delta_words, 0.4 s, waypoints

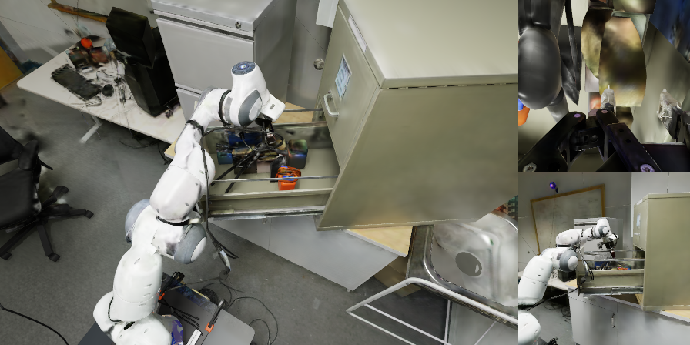R 53 779 718, 28 95 12, -15 -9 99, 42. Camera 1104, 0 82 57, 100 0 0

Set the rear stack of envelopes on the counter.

R right 17 down 44 away 1 ccw 1 open 3
